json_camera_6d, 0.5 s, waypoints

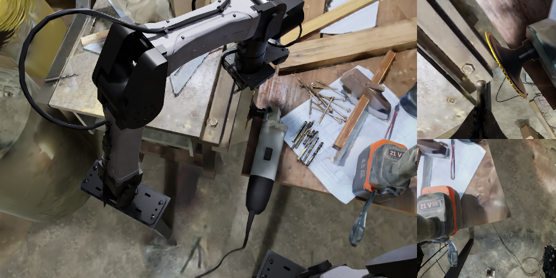R 480 57 515, 19 -4 98, 89 44 -15, 94. L 79 -123 776, -1 37 93, 62 74 -28, 6. Camera 801, 0 -37 -93
{"right": {"position": [0.480, 0.057, 0.515], "rotation": [0.425, -0.898, -0.116, 0.885, 0.439, -0.153], "gripper": 0.094}, "left": {"position": [0.079, -0.123, 0.776], "rotation": [0.788, -0.569, 0.237, 0.616, 0.735, -0.282], "gripper": 0.006}}

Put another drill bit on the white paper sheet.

{"right": {"position": [0.480, 0.057, 0.515], "rotation": [0.425, -0.898, -0.116, 0.885, 0.439, -0.152], "gripper": 0.094}, "left": {"position": [0.171, -0.086, 0.764], "rotation": [0.675, -0.682, 0.282, 0.738, 0.630, -0.242], "gripper": 0.000}}
